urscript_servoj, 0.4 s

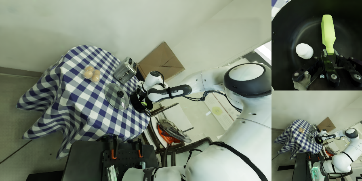R joints -15 31 3 -122 -65 143 -49, 544 -188 53, 3 -53 -85, -100 -5 0, 20. Camera 74 422 461, 64 -63 -45, -15 -67 73
servoj([-0.2533, 0.5348, 0.0472, -2.1255, -1.1262, 2.5003, -0.8520])
rq_move(198)

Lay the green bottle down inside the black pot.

servoj([-0.2523, 0.5422, 0.0461, -2.1187, -1.1271, 2.5013, -0.8502])
rq_move(255)
